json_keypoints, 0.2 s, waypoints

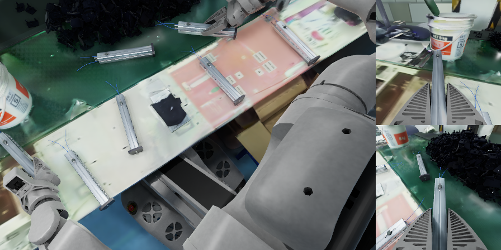R 320 -483 92, 59 39 -71, 54 -84 -2, 36. L 404 311 82, 83 0 -56, -1 -100 0, 39. Base. Camera -76 102 834, 23 -28 -93, -76 -65 0
{"right": {"points": [249.8, -529.4, 177.5, 305.1, -459.2, 92.6, 335.3, -506.5, 91.8]}, "left": {"points": [304.2, 312.0, 148.4, 403.7, 281.9, 81.7, 404.2, 341.0, 81.9]}, "base": [0.0, 0.0, 0.000]}

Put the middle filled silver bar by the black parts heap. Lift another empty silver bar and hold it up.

{"right": {"points": [274.1, -514.6, 174.6, 335.9, -455.9, 89.5, 347.4, -472.2, 89.0]}, "left": {"points": [304.2, 312.1, 148.3, 403.8, 301.5, 81.6, 404.0, 321.5, 81.7]}, "base": [-0.1, 0.0, 0.000]}
